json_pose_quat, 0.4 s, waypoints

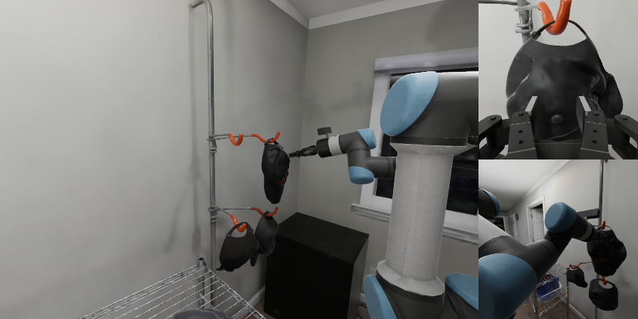R 589 -231 419, 94 14 -30, 14 -99 0, 37. Camera 59 636 576, 70 -69 -18, -70 -71 1
{"arm": {"position": [0.589, -0.231, 0.419], "rotation": [0.043, -0.805, -0.056, -0.589], "gripper": 0.037}}

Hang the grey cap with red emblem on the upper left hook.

{"arm": {"position": [0.541, -0.222, 0.457], "rotation": [0.036, -0.881, -0.061, -0.468], "gripper": 0.085}}
